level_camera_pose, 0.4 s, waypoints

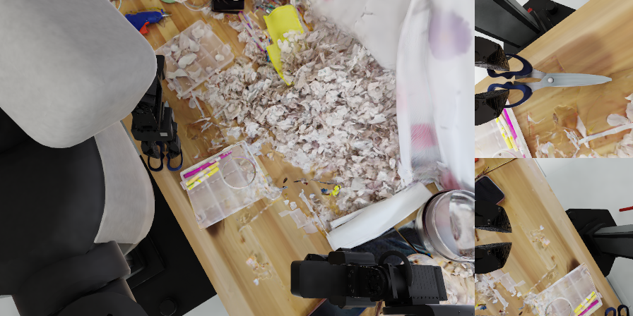R 128 750 -27, -34 94 2, 5 0 100, 13. L -173 884 238, 0 98 -22, 100 0 1, 26. Camera 943, 0 97 25, 100 0 0
R532687243466594502505500600013 L457721309500598478600500501026

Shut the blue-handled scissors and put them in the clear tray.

R532688243466594502504500600014 L464719304494598480595500470015
